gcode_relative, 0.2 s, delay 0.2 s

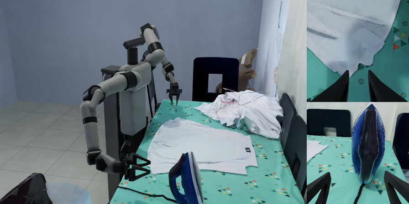R 435 -541 164, 88 47 -2, 47 -88 3, 73. L 154 307 113, 27 -48 -83, -87 -49 0, 26. Base. Camera 1028 -1572 880, -45 82 -34, 88 48 0

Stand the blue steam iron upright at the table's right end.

T1 G91 G1 X0.0 Y0.0 Z0.0 A0.0 B0.0 C0.0 S74.9
T2 G91 G1 X0.0 Y0.0 Z0.0 A0.0 B0.0 C0.0 S26.7
M100 (base) -9.9 3.2 0.0
